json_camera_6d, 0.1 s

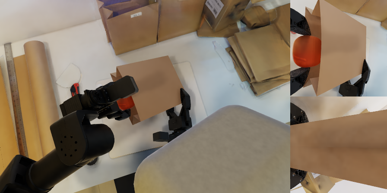R 131 -19 871, -7 -94 34, 54 -32 -78, 69. L -73 12 726, 34 -4 94, 41 91 -11, 70. Camera 909, 0 -27 -96
{"right": {"position": [0.131, -0.019, 0.871], "rotation": [-0.838, -0.132, -0.530, 0.542, -0.322, -0.776], "gripper": 0.069}, "left": {"position": [-0.073, 0.012, 0.726], "rotation": [0.847, -0.419, -0.326, 0.407, 0.907, -0.109], "gripper": 0.070}}

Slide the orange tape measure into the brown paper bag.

{"right": {"position": [0.131, -0.019, 0.871], "rotation": [-0.838, -0.132, -0.530, 0.542, -0.322, -0.776], "gripper": 0.027}, "left": {"position": [-0.063, 0.008, 0.734], "rotation": [0.846, -0.420, -0.329, 0.409, 0.907, -0.105], "gripper": 0.029}}
